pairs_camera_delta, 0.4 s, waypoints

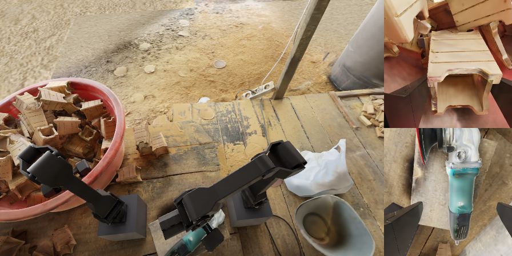R 19 325 683, 4 57 82, 61 64 -47, 86. L -514 248 883, 3 57 82, 77 -54 35, 63. Camera 1009, -2 -56 -83

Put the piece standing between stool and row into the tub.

R: position x=+0 y=+0 z=+0 rotation rx=+0.0 ry=-0.1 rz=+0.1 | L: position x=+1 y=+1 z=+0 rotation rx=-0.1 ry=+0.0 rz=-0.2 grip=+23
